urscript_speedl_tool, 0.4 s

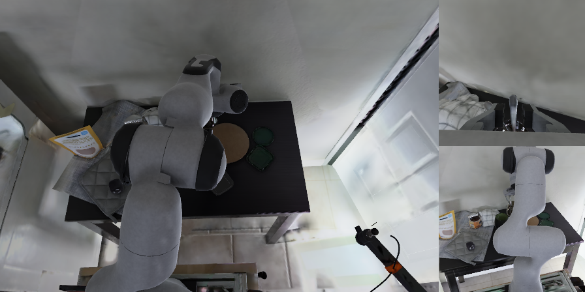R -49 938 710, -38 68 63, 92 19 34, 23. Camera 1105, 0 89 46, 100 0 0

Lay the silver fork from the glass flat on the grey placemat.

speedl(in_tool([0.001, 0.001, 0.039, 0.01, 0.00, -0.01]), a=5)
rq_move(176)
